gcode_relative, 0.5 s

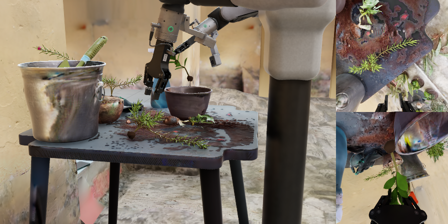R 387 -200 225, 68 53 -51, -42 85 32, 22. L 393 288 160, 25 -6 -97, -62 75 -21, 27. Camera 244 1334 323, 10 -97 -20, -99 -10 0

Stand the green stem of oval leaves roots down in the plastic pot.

T1 G91 G1 X-3.9 Y37.2 Z13.0 A3.5 B-6.6 C3.8 S20.4
T2 G91 G1 X0.0 Y0.0 Z0.0 A0.0 B0.0 C0.0 S27.4
